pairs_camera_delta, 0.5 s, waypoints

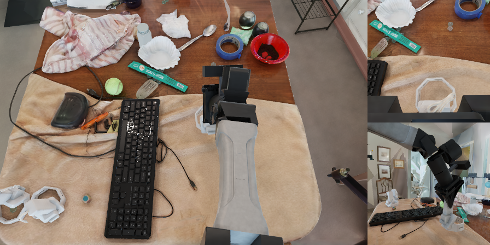R 79 -22 687, -15 -23 96, 99 -6 13, 24. Camera 767, 0 -41 -91

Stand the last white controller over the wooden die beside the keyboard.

position x=-1 y=-6 z=-20 rotation rx=+1.6 ry=-0.2 rz=-0.5 grip=-24
